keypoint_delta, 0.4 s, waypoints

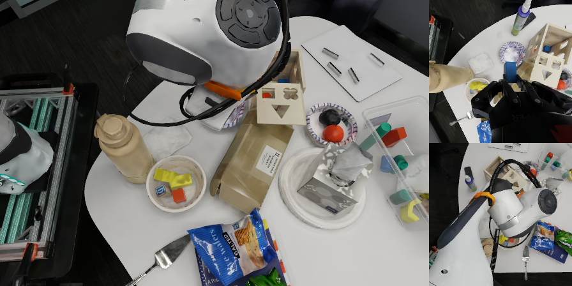R 11 511 348, -7 94 32, 96 -2 26, 30. Camera 739, 0 89 45, 100 0 0

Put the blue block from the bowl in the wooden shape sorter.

R616488658528512444486513449
